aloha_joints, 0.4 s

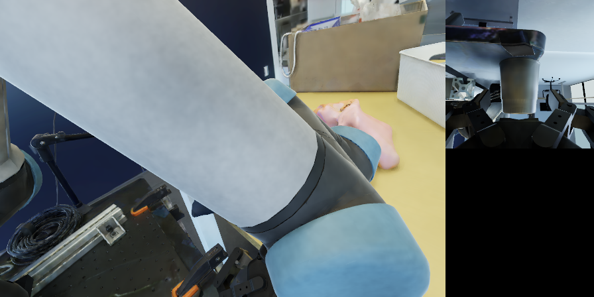R joints -217 -52 106 -91 -128 -25, 305 -255 39, -87 -10 -48, 12 -99 -1, 79. Camera 303 -361 362, 39 78 -49, 81 -54 -23
[-3.794, -0.914, 1.849, -1.586, -2.230, -0.443, 0.93]

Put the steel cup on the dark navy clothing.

[-3.823, -0.924, 1.914, -1.661, -2.253, -0.465, 0.93]
